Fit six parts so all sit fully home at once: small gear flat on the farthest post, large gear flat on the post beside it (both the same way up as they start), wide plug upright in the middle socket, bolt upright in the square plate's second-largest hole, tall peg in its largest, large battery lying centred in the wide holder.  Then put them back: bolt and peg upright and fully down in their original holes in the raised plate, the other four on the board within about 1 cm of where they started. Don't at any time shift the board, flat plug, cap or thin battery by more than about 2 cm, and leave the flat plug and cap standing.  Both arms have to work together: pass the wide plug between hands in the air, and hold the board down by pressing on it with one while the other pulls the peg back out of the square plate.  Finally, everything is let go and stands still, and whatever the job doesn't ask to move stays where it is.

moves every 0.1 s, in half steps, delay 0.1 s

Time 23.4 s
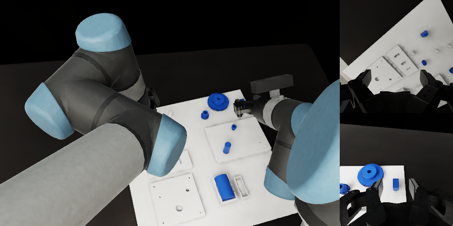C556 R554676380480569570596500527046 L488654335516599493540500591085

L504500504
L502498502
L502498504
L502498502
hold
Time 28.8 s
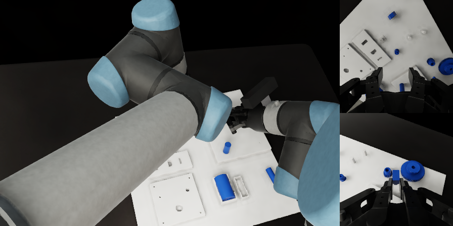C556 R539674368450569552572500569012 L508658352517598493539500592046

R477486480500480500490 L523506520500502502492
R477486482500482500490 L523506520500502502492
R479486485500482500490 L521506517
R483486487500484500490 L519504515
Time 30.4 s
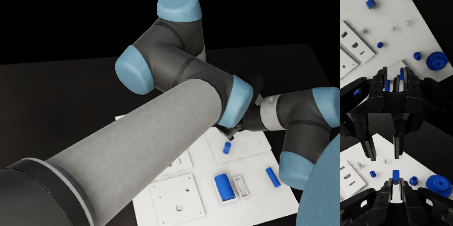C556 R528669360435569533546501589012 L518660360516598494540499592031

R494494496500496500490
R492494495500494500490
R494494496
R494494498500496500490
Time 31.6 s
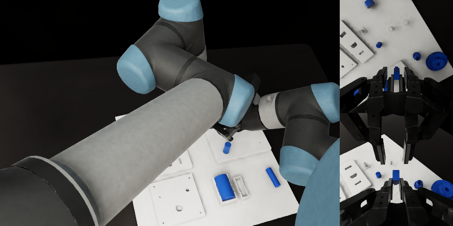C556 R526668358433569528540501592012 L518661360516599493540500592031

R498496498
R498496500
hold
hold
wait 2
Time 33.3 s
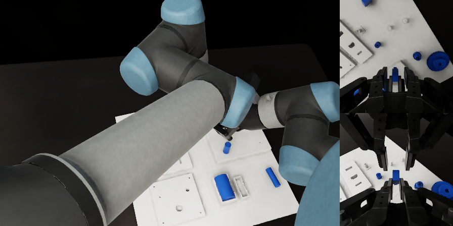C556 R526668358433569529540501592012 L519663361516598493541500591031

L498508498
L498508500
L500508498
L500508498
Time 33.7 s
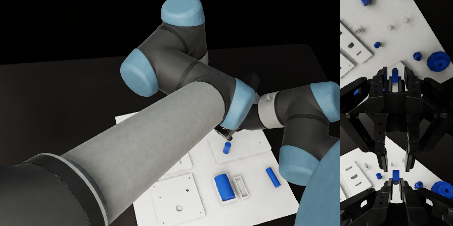C556 R526668358433569529540501592012 L519664361516598493541500591031

L500508498
L498508498
L498510498
L498508498
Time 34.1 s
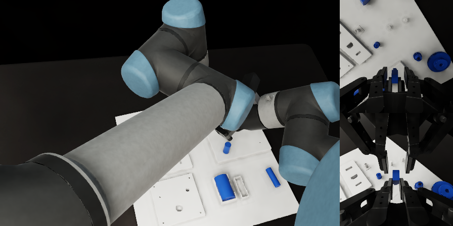C556 R526668358433569529540501592012 L520665361516598493541500591031

L498510498
L498506498
L498506498
L498504498
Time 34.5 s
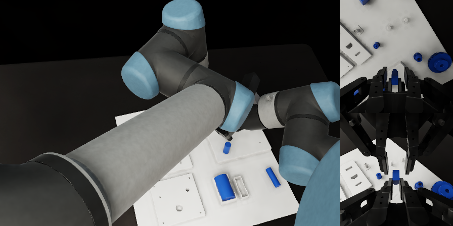C556 R526668358433569529540501592012 L520666361516598493541500591031

L498504498
hold
hold
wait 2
L500500500500500500469
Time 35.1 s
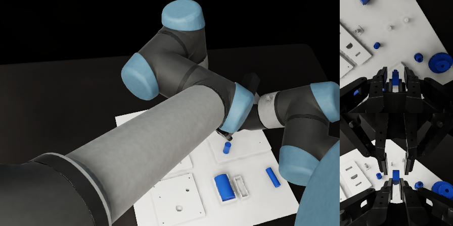C556 R526668358433569529540501592012 L520666360516598492541500591031

L500500500500500500469
L500500500500500500470
L500500500500500500485
L500500500500500500489
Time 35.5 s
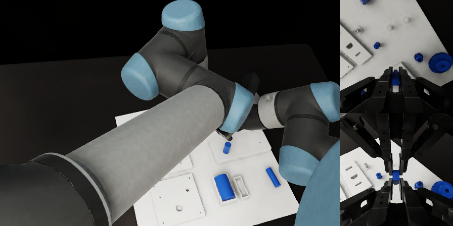C556 R526668358433569529540501592012 L520666360516598492541501591012

L500500500500500500489
L500500500500500500489
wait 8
R500500500500498500521
R500500500500498500521
R500500500500498500521
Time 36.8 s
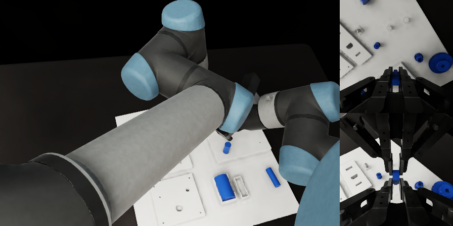C556 R526668358433569528539501592016 L519666360516598492541501591012

R502500500502500500514
hold
hold
hold
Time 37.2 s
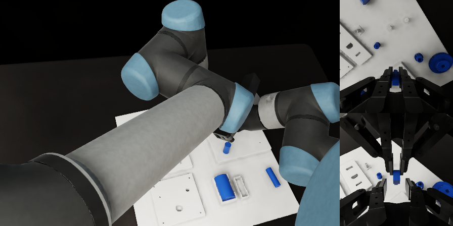C556 R526668358433568528539500592033 L519666360516598492541501591012

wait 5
R508492499
R516484495
R524476494
R520480493
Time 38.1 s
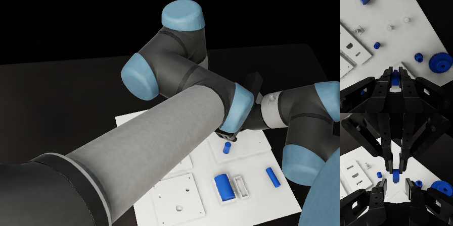C556 R528666357433568528539500592033 L519666360516598492541501591012

R520486501494506496500 L496494496500506500490
R517490509490512493500 L491488489498512502490
R517498519485520487500 L485494483496520502490
R510504525483524485500 L481502481496524502490
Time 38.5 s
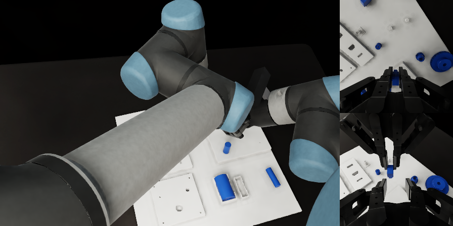C556 R531664358436572529543502590033 L519665359515598491545502589012

R506510528481524483500 L479510481496528502490
R504512528483522485500 L477510478496528502490
R502514528483520487500 L477512478496526502490
R502516526485520487500 L478512476494526502490
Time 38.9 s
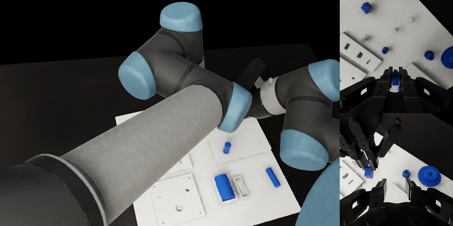C556 R533665363448580529556506582033 L516667355512598486559504581012

R502516526485520487506 L477512478494526502490
R502518526485520487506 L477512478494526502490
R502516528483522487507 L477514478496526502490
R500518528483522487500 L477514478496526502490
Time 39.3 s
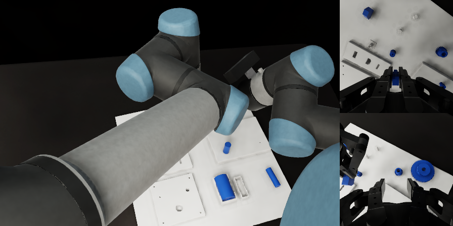C556 R534668367459587527567508574039 L512670352508598481571508570012

R500518526483520487500 L475514478496528502490
R500520526485520487500 L477512478494526502490
R502518526483520487500 L478512476494526504490
R502518526483520487500 L478512476494526504490
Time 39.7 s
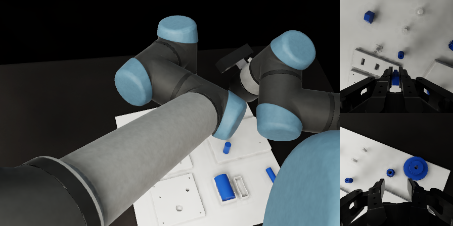C556 R535670372470592523577509564040 L508673348504597477582510557012

R502518526483520487500 L478514476496528502490
R500518524485520487500 L479514479496526502490
R499514516489514491500 L487508485498518502490
R499514514490512493500 L489506485498516502490
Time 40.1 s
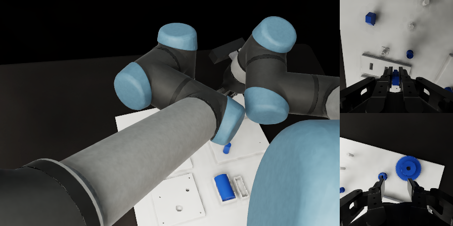C556 R535672377480596518584508553040 L505676344499597474589513543012

R499514512490512493500 L489508485496516502490
R499514516489514491500 L487508483496518502490
R499512514489512491505 L489508485496516502490
R499512514490510493505 L489508485498514500490
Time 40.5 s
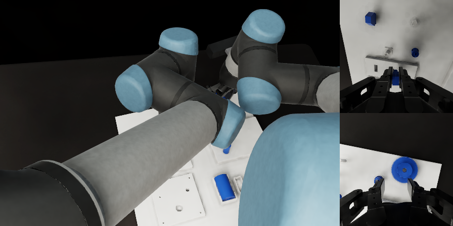C556 R536674380486598513589506546040 L503677342495596472593515534012

R499512512490510493505 L491506487498514500490
R499512510492510493500 L491506487498512502490
R499512510492510493500 L494502494498508502490
R499512510492508495500 L496500496
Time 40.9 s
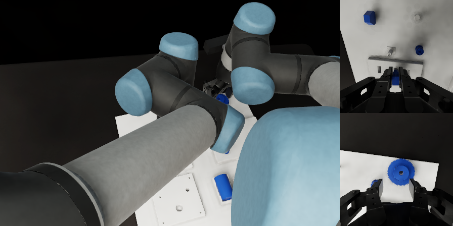C556 R536675382491599509592504540045 L501679340493596472595515527012

R499510508492506495500
R500510506494506496500
R498510506494506496500
R498510506494506496500
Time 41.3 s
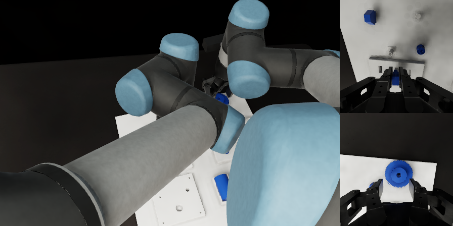C556 R536676384494600506593503536045 L501679340492595471595516526012

R498508506494504498500
R498508504496504498500
R498508504
R498508502496504498500
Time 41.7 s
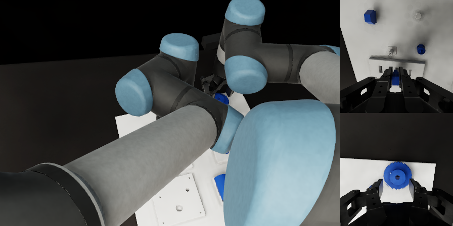C556 R536676385496600504594502533045 L501679340492595471595516526012

R500508504496504498500
R500508504494504498500
R500508504496504498500
R498508504496504498500
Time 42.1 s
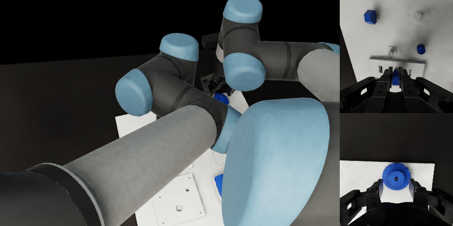C556 R537677386498600503595502531045 L501679340492595471595516526012

R498508504496504496500
R498508504496504498500
R498508502496504498500
R498508502496504498500
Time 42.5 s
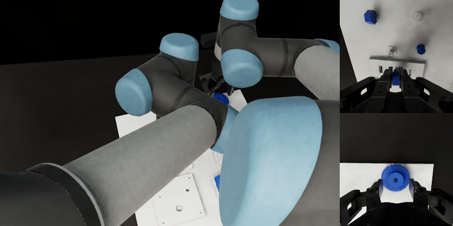C556 R537677387499600501596500529045 L501679340492595471595516526012

R498508502
R498508500
R498506500
R498506500
